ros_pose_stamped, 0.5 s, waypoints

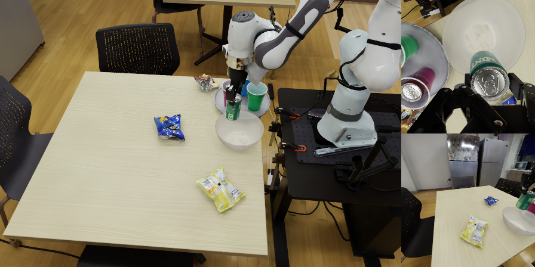R 407 -26 223, -1 -2 -100, 40 91 -2, 57. Camera 467 919 1077, 5 -66 -75, -100 -8 0
pose: {position: {x: 0.4071, y: -0.0260, z: 0.2229}, orientation: {x: -0.206, y: -0.978, z: 0.011, w: 0.002}}
gripper: {position: 0.0573}

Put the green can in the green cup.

pose: {position: {x: 0.3042, y: -0.2094, z: 0.2503}, orientation: {x: -0.088, y: -0.996, z: -0.001, w: 0.002}}
gripper: {position: 0.0478}
